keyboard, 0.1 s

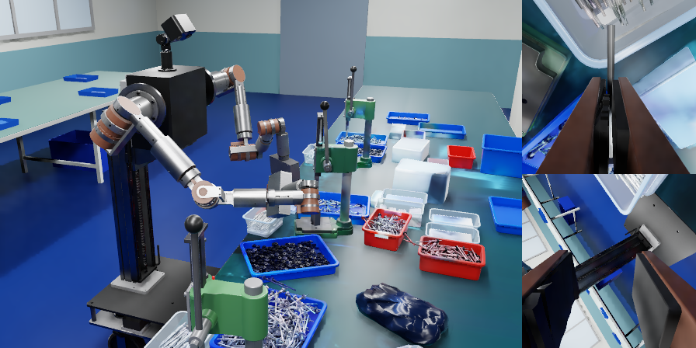R 11 688 1617, -48 49 73, -6 81 -58, 30. L 104 759 1871, 9 99 5, -53 0 85, 2. Camera 885, 0 34 94, 100 0 0

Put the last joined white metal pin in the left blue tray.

R> d1 r2 w1 L> d23 f6 w7 k1 q9 j1 x2
